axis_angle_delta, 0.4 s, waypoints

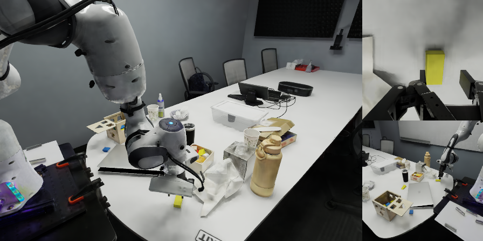R 444 -224 55, 11 12 -99, -64 77 2, 51. Camera 128 -653 639, 56 70 -44, 77 -63 -1

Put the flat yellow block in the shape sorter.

position: 1.0 0.0 -3.5; rotation: -0.48 -0.84 -0.27 1.0; gripper: 5.1
